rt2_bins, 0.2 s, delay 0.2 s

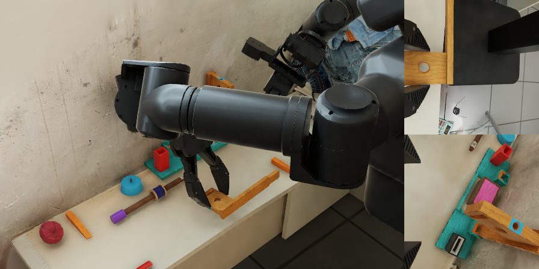R 416 -23 102, 29 31 -91, 52 -85 -12, 108. L 314 196 57, -54 -3 -84, -5 100 0, 52. Camera -318 775 904, 60 -51 -61, -65 -76 0

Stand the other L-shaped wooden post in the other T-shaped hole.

0 121 147 130 129 150 131 1 122 137 134 128 139 151 179
